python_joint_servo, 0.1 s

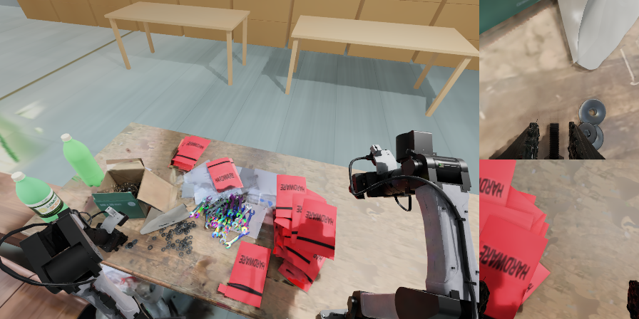R joints -13 76 99 -84 -7 -12, 274 -347 323, 50 2 -87, 1 -100 -1, 94. L joints 43 107 62 -40 31 73, 301 468 32, 39 -34 -85, -55 -83 8, 23. Camera -123 46 867, 70 -3 -71, -5 -100 0
right.servo_j([-0.222, 1.327, 1.728, -1.466, -0.125, -0.205])
right.gripper.move(0.094)
left.servo_j([0.743, 1.865, 1.082, -0.705, 0.541, 1.271])
left.gripper.move(0.023)

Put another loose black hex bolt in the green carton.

left.servo_j([0.743, 1.893, 1.080, -0.683, 0.539, 1.260])
left.gripper.move(0.024)
